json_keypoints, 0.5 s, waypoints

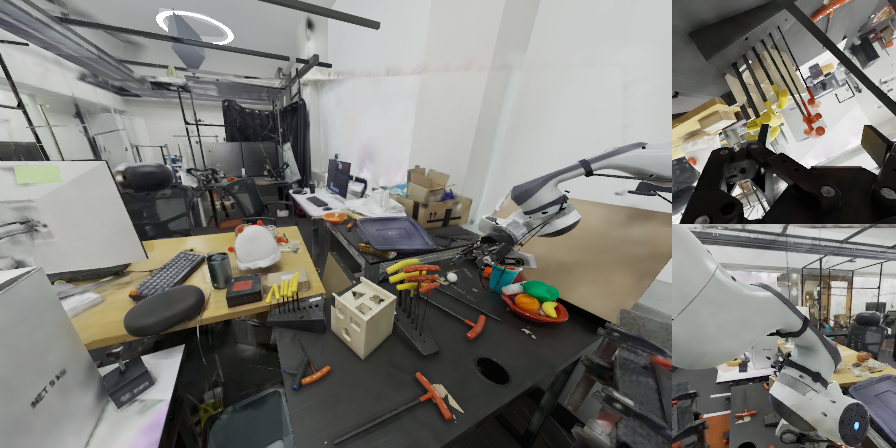R 497 -141 222, 29 87 -39, -76 46 47, 86. Camera 324 529 564, 71 -61 -35, -65 -76 1
{"arm": {"points": [462.7, -245.6, 269.2, 537.0, -164.9, 197.3, 457.1, -116.5, 246.9]}}

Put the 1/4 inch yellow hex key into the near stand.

{"arm": {"points": [462.0, -243.6, 270.4, 538.8, -162.4, 201.9, 459.0, -113.9, 251.4]}}
